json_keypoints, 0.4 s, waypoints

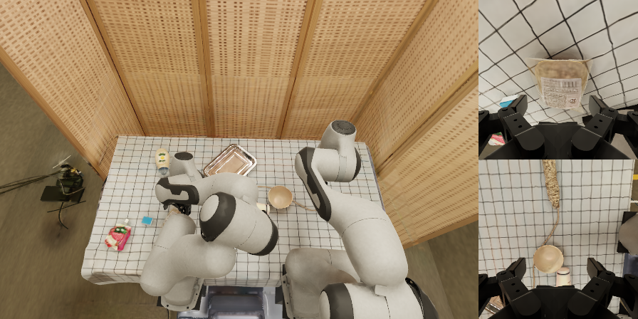R 328 -245 299, -2 -1 -100, -100 -3 3, 85. L 222 329 72, -38 19 -91, -43 -90 -1, 85. Camera -180 32 1261, 51 2 -86, 8 -100 2
{"right": {"points": [331.1, -243.5, 418.7, 380.6, -243.0, 297.5, 275.7, -246.3, 300.1]}, "left": {"points": [267.6, 305.4, 180.5, 199.6, 281.4, 71.2, 244.8, 376.1, 72.7]}}

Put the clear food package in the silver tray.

{"left": {"points": [253.6, 310.0, 144.6, 189.0, 281.5, 34.3, 231.8, 377.3, 34.3]}}
